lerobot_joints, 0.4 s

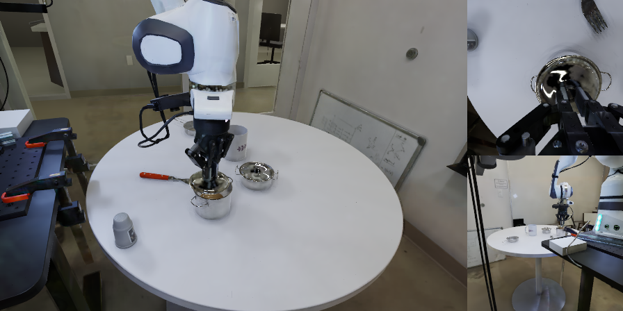R joints 0 33 -14 -129 21 160 32, 497 -145 114, -2 1 -100, 90 44 -1, 16. Camera 333 -599 458, 37 77 -52, 91 -41 6
{"j1.pos": 0.5, "j2.pos": 33.0, "j3.pos": -14.2, "j4.pos": -129.5, "j5.pos": 21.0, "j6.pos": 159.6, "j7.pos": 32.2, "grip.pos": 18}

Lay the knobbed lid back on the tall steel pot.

{"j1.pos": -0.8, "j2.pos": 37.2, "j3.pos": -12.7, "j4.pos": -126.7, "j5.pos": 22.1, "j6.pos": 162.1, "j7.pos": 31.8, "grip.pos": 0}
